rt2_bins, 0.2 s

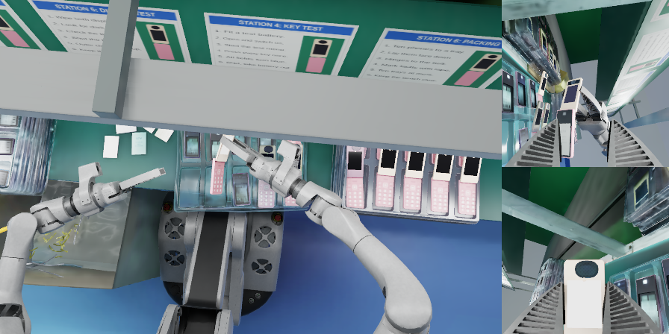R 591 -51 180, 51 81 -30, 17 -44 -88, 51. L 477 145 202, 45 -89 4, -17 -4 98, 62. Camera 346 -137 1328, 15 2 -99, 9 -100 0

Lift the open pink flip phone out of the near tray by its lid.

0 131 122 134 153 126 127 163 129 117 126 128 128 120 122
